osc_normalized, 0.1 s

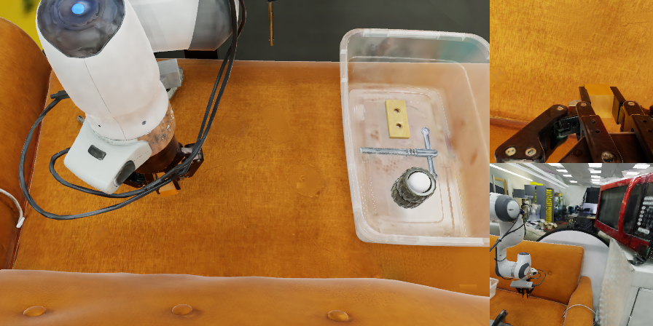R 522 -21 119, -2 2 -100, -21 98 2, 25. Camera 769 104 675, -45 0 -89, 0 100 0

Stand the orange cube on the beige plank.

[-0.065, 0.162, 0.046, -0.002, 0.004, -0.024, 1.00]
